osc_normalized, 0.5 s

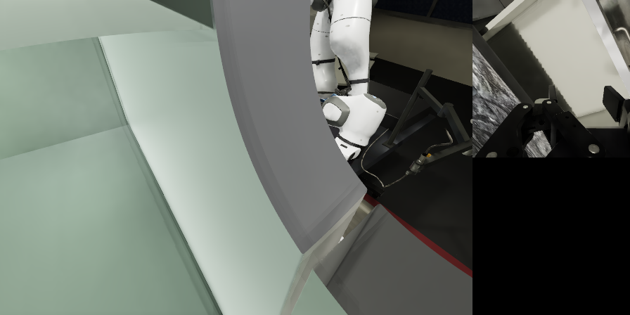R 326 356 318, 33 -1 -94, -74 61 -27, 57. Camera 886 615 957, -45 -61 -66, -80 60 0

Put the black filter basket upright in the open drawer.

[0.148, -0.383, 0.089, 0.058, -0.042, -0.356, -0.30]
